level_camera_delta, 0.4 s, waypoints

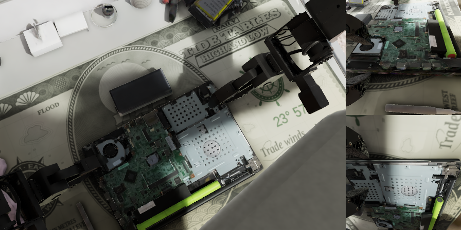R 106 834 246, -60 75 -29, -64 -67 -39, 57. L -168 835 99, 56 75 37, -67 66 -34, 57. Camera 870, 0 97 25, 100 0 0

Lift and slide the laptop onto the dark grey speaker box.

R495463485515499512498 L515464495518502505499
